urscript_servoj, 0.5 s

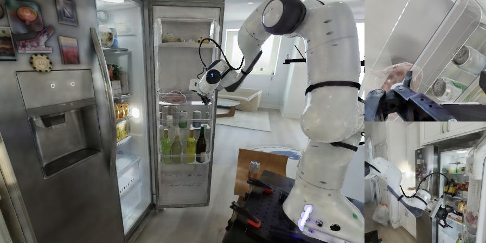R joints -20 17 -9 -111 -123 160 11, 654 -369 1147, 60 -68 -42, -63 -9 -77, 88. Camera 73 629 1342, 55 -78 -30, -81 -58 2
servoj([-0.3432, 0.3033, -0.1652, -1.9344, -2.1404, 2.7968, 0.1865])
rq_move(0)

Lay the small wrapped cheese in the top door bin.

servoj([-0.3536, 0.1224, -0.1514, -2.0254, -1.8923, 2.8472, 0.3539])
rq_move(1)
